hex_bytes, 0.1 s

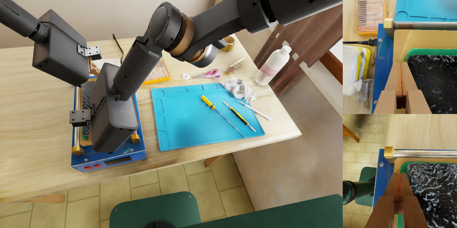R -148 352 141, -53 82 -21, -29 6 96, 0. L -169 348 319, 46 87 18, 28 5 -96, 0. Base. Head -11 60. Camera 489, 7 86 50, 100 -8 0

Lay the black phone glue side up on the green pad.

7F87D98068087FC7FEFFF8007DE7FC8028037EBFF8800800800800800
